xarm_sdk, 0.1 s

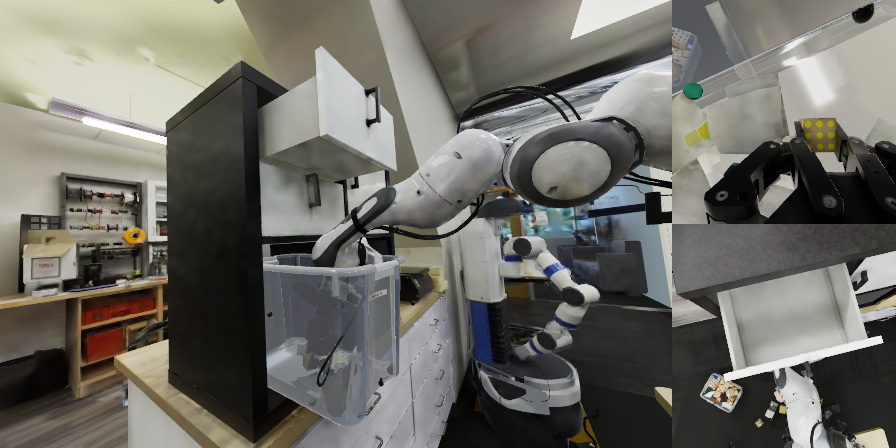R 814 37 76, 27 33 -91, 87 -48 8, 30. Camera 382 513 379, 56 -82 7, -82 -57 -6
arm.set_servo_cartesian([813.8, 36.9, 76.3, 174.8, -24.7, 63.5])
arm.set_gripper_position(289)

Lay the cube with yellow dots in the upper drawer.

arm.set_servo_cartesian([780.6, 32.5, 128.5, 175.6, -25.0, 65.0])
arm.set_gripper_position(0)
